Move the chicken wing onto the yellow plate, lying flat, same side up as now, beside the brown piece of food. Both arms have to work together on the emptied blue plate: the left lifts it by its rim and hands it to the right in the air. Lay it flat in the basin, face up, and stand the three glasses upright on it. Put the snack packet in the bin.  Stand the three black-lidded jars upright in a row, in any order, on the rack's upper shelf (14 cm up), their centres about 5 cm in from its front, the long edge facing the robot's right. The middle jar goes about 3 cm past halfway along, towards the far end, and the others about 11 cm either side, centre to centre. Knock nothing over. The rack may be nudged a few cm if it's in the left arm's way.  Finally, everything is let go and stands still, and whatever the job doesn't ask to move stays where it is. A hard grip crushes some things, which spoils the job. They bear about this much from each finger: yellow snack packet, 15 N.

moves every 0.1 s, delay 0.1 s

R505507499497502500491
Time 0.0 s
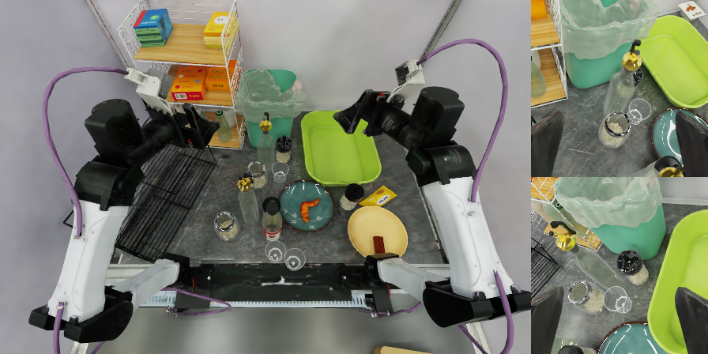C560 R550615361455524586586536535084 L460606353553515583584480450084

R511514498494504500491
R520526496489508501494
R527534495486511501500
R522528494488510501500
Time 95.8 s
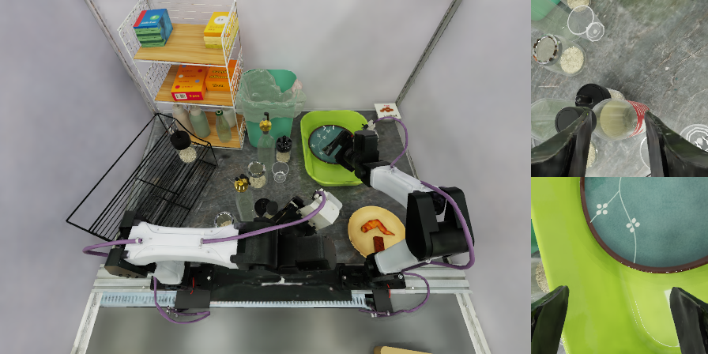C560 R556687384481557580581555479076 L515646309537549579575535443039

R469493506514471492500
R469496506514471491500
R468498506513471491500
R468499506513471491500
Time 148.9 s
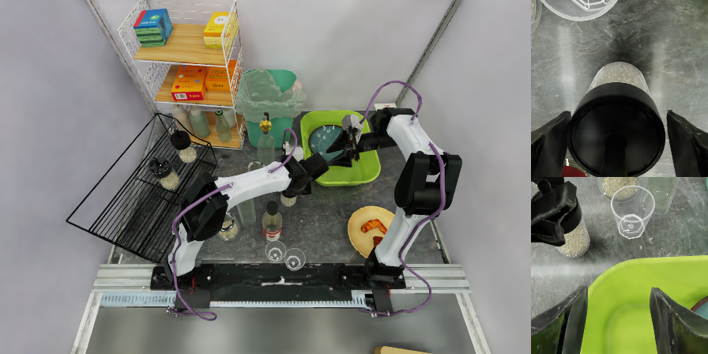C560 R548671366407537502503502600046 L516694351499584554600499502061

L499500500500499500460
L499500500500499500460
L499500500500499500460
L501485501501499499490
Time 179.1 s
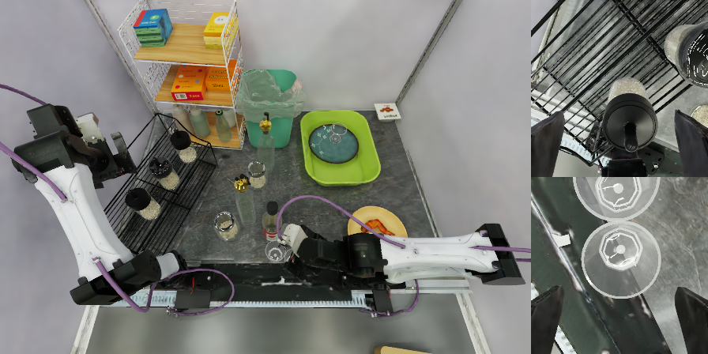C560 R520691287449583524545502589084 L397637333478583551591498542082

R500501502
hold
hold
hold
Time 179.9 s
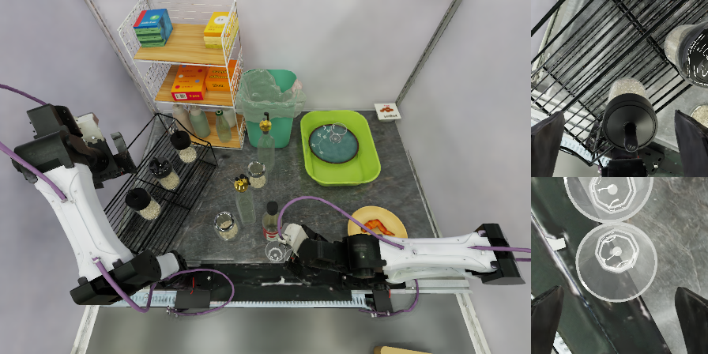C560 R519693288449582526547501588084 L397637333478583551591498542082

R490516503
R490513503
R490510503
R492510503
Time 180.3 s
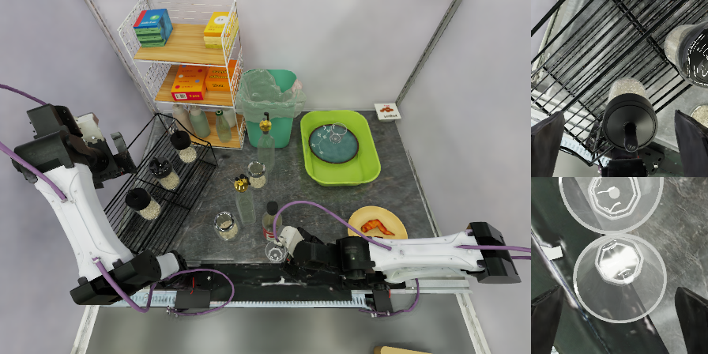C560 R518698288450583526547501588084 L397637333478583551591498542082

R493508503
R494508503
R495508504
R496509504
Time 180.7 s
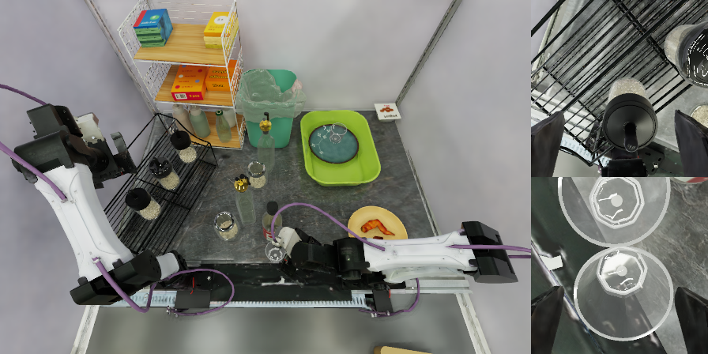C560 R516700288449582526548501588084 L397637333478583551591498542082

R496508503
R497505502
R498503501
R499502501
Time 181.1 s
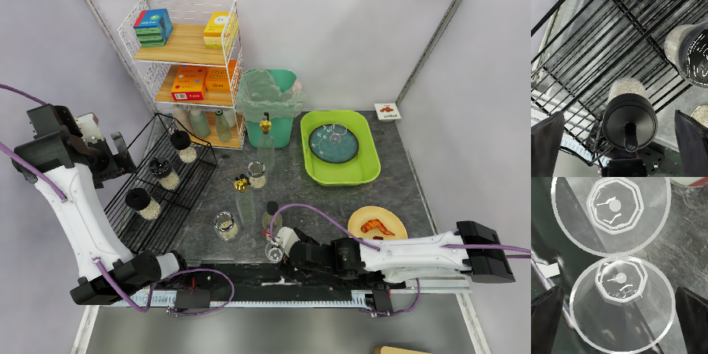C560 R515702289449582527548502587084 L397637333478583551591498542082

R500502501
R500503501
R501502500
R501502499
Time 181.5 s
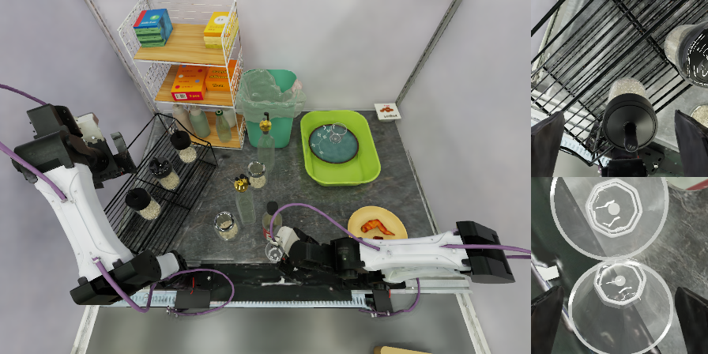C560 R515702290449582527548501588084 L397637333478583551591498542082

hold
hold
hold
hold
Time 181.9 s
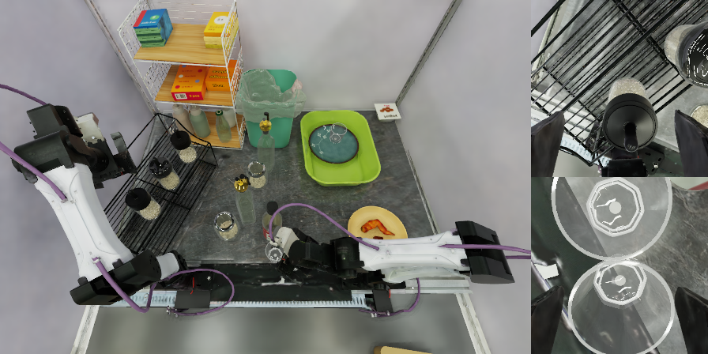C560 R515702289449582526547501588084 L397637333478583551591498542082

hold
hold
R500500500500500500460
R500500500500500500460
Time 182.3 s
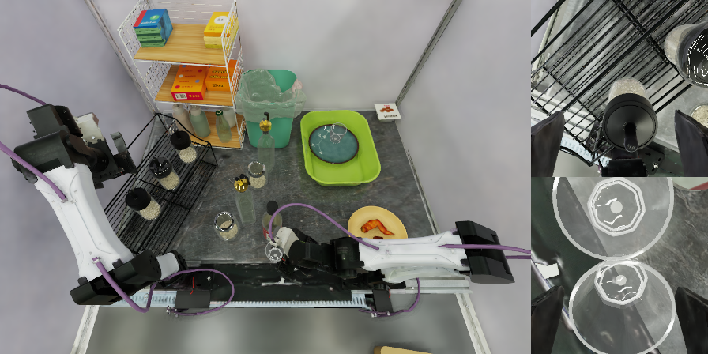C560 R515702289449582525546501589072 L397637333478583551591498542082

R500500500500500500460
R500500500500500500460
R500500500500500500460
R500500500500500500460
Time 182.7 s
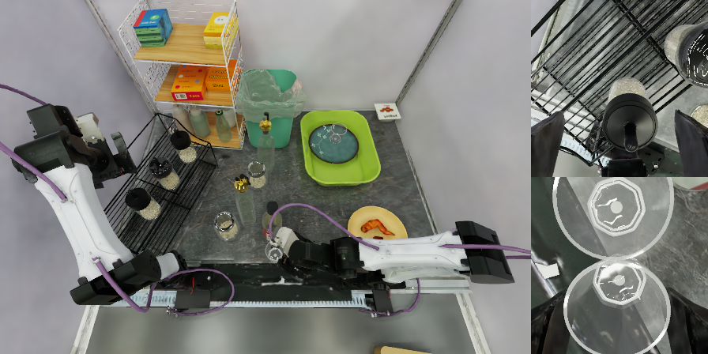C560 R515702289449582525546501589064 L397637333478583551591498542082

R503488498
R505476496501500502490
R509464496501502502490
R508452497501504504490
R507450510501510505490
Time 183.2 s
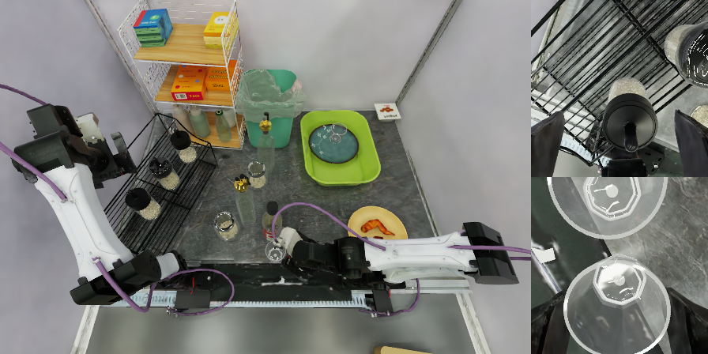C560 R518699288450583525546501589064 L397637333478583551591498542082

R512456524501516504490
R513471524501514502490
R515477532502516501490
R513476534502515502490
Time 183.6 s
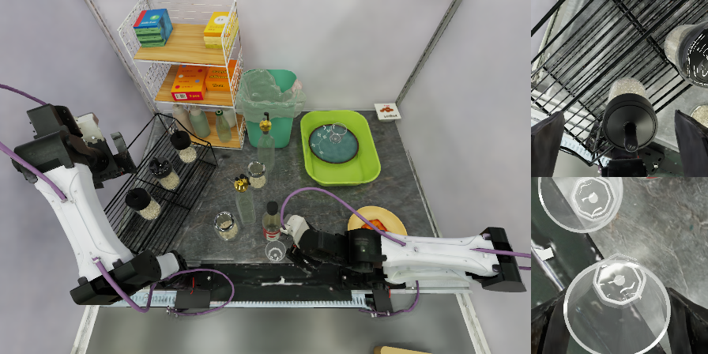C560 R521690293451582530555502584064 L397637333478583551591498542082

R512472542503517503490
R507471534503513504490
R505472532503510505490
R506474533502509504490
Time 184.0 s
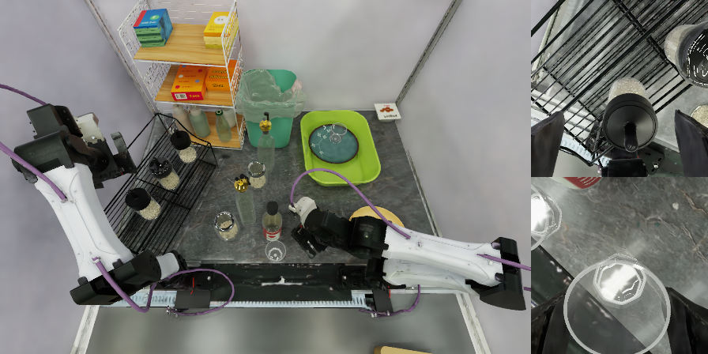C560 R527687304459583539569501572064 L397637333478583551591498542082

R508473540502511504490
R504474533503508504490
R502476532503506503490
R502477534503506503490
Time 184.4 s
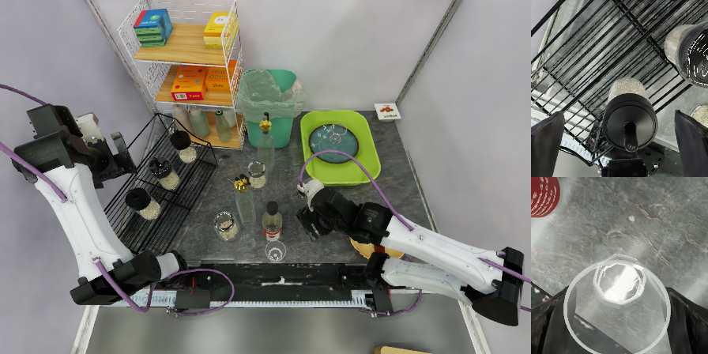C560 R531684315464582544579501562064 L397637333478583551591498542082

R505475543503509503490
R502476536503507503490
R501475537504507504490
R500475538504507504490
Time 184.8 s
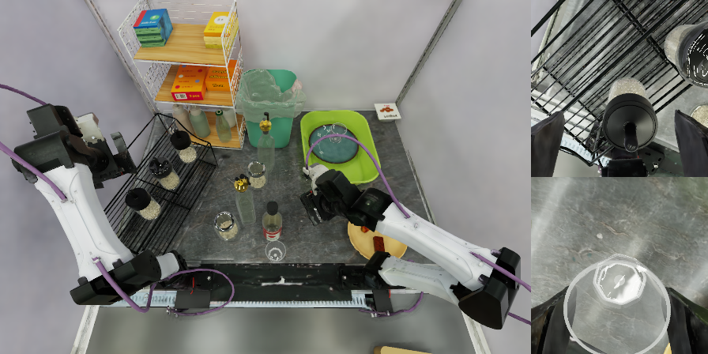C560 R535682326471583547585500552064 L397637333478583551591498542082

R502474546504509504490
R501476540505507504490
R500477540505507504490
R500476542505507504490
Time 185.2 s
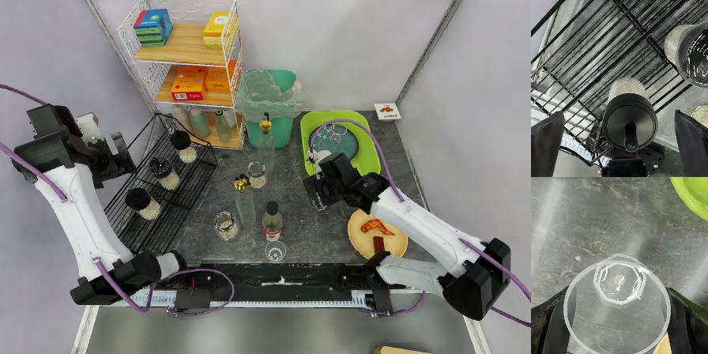C560 R538680336476584549590500543064 L397637333478583551591498542082

R502474551506510504490
R500476544506508504490
R500478543506508504490
R501478545507508503490
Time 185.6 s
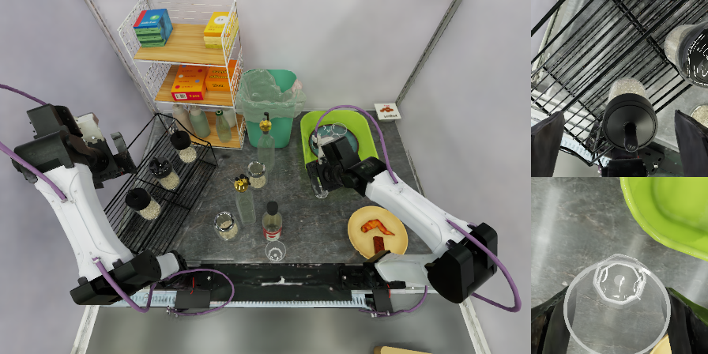C560 R541679346481585550594501534064 L397637333478583551591498542082

R504478553507511503490
R503479545507509503490
R504481546507510503490
R505481548508512503490
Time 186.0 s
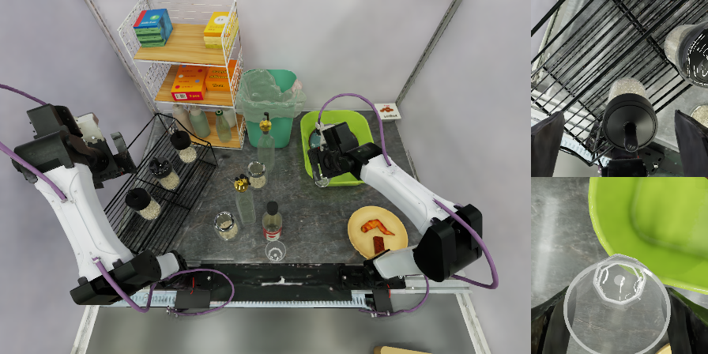C560 R543678357486585551597501526064 L397637333478583551591498542083

R507481556508514503490
R506482547508513502490
R507483547508514502490
R508484548508515502490
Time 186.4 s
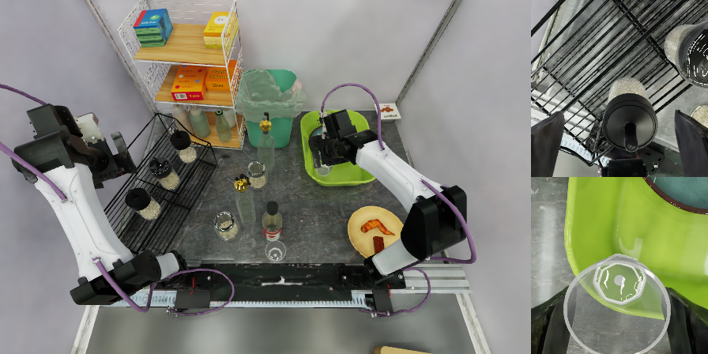C560 R546679368491585552599501517064 L397637333478583551591498542083

R510485555508517502490
R509486547507515502490
R510489545507515502490
R509489546508516502490
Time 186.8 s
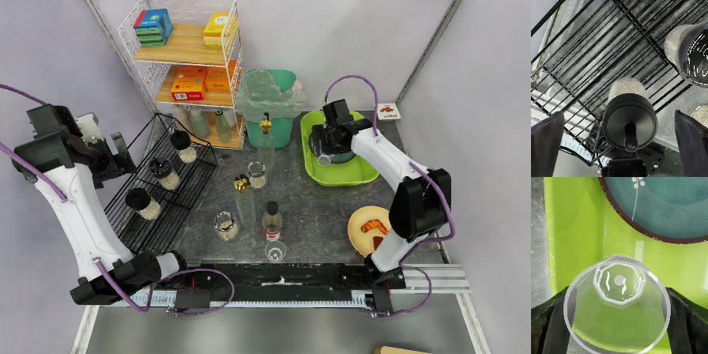C560 R549681381498585553600500504064 L397637333478583551591498542083

R511490553508518502490
R510490544508516501490
R511493543507517501490
R511494543507518501490
